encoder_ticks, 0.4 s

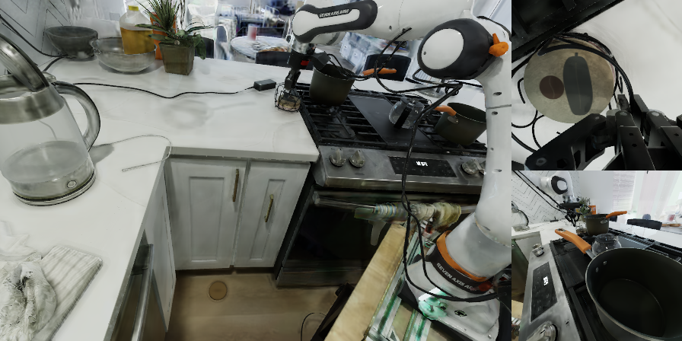R joints -18 36 2 -71 3 113 -38, 728 -204 82, 9 4 -100, -33 94 0, 6. Camera 196 629 465, 46 -62 -63, -72 -68 14
1843,2460,2067,1238,2082,3337,1621,6

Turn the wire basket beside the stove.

1843,2460,2067,1234,2082,3343,1620,0
